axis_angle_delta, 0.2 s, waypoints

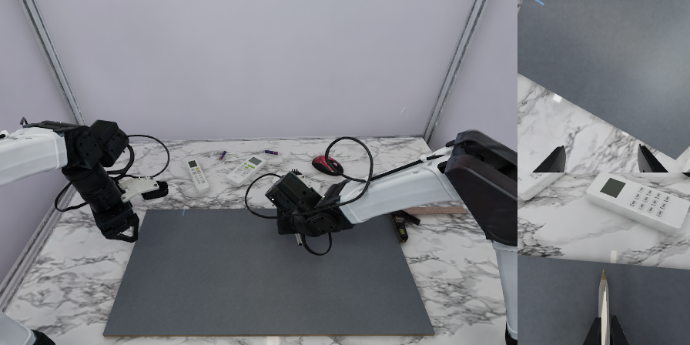R 350 -57 53, 71 9 -70, 7 -100 -5, 7. L 271 302 123, 9 -14 -99, -86 -51 -1, 55. Camera -186 36 656, 76 -2 -65, -3 -100 -1

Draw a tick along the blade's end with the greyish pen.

right position: 0.3 -4.2 1.5; rotation: 0.21 0.91 -0.37 10.5; gripper: 0.0
left position: 0.0 0.0 0.0; rotation: -0.07 0.44 0.89 0.1; gripper: 5.6
